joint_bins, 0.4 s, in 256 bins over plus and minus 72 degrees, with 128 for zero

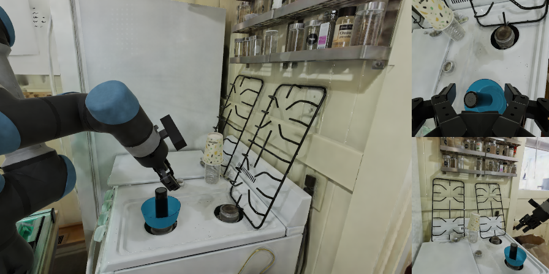R joints -230 -112 139 -120 -52 -45, 414 -54 192, 50 35 -79, 3 -92 -39, 70. Camera 234 -558 478, 47 83 -31, 88 -48 5

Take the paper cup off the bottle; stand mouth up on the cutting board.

136 144 122 140 155 162 211
